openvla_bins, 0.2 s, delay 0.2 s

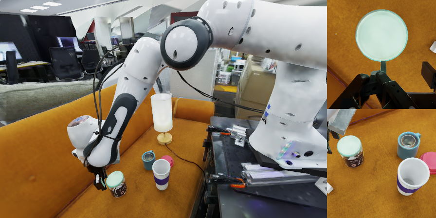R -277 346 613, 8 89 46, 33 41 -85, 57. Camera 732, -4 -88 -48

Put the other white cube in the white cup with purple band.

134 144 118 125 90 111 134
